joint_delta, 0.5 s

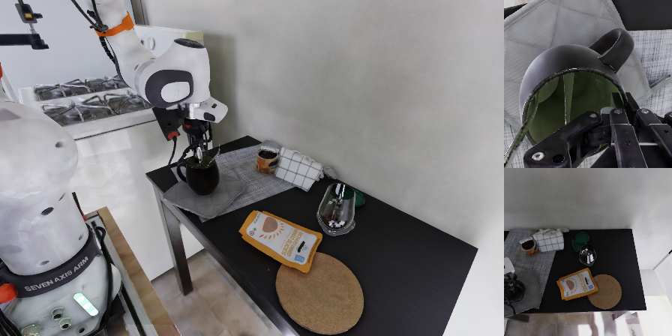R joints 22 2 6 -154 26 162 16, 384 210 109, 4 20 -98, 21 96 20, 8. Camera 71 -422 511, 55 64 -54, 76 -65 1

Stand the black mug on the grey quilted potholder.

R500501500500503502496523
